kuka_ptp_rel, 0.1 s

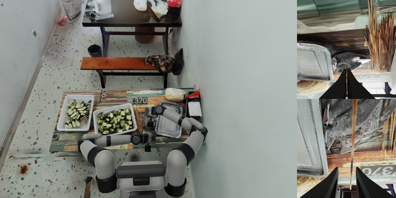R joints -51 35 -66 -92 -62 -24 -62, 486 -80 103, 31 -6 -95, 14 99 -1, 25. L joints -41 34 -84 -121 -86 -7 -75, 326 -54 100, 47 -8 -88, 14 99 -1, 1. Camera -85 -16 1310, 51 -3 -86, -5 -100 1

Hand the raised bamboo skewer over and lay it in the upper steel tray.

R: PTP_REL {A1 -0.15, A2 0.02, A3 0.01, A4 -0.04, A5 0.11, A6 -0.18, A7 0.04}
R: GRIP(0.0)
L: PTP_REL {A1 0.04, A2 -0.07, A3 -0.01, A4 0.02, A5 -0.01, A6 0.06, A7 -0.02}
L: GRIP(0.0)
